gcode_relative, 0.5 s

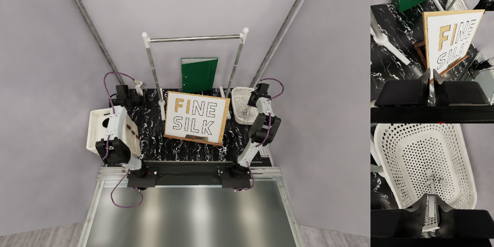R 471 -479 144, 62 -24 -75, -36 -93 0, 17. L 364 219 280, 52 -73 -45, -57 -69 45, 4. Camera -175 0 959, 51 2 -86, 0 -100 -2

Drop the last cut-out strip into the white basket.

T1 G91 G1 X1.3 Y-3.7 Z-6.5 A0.1 B0.0 C0.1 S14.2
T2 G91 G1 X0.0 Y0.0 Z0.0 A0.0 B0.0 C0.0 S4.4
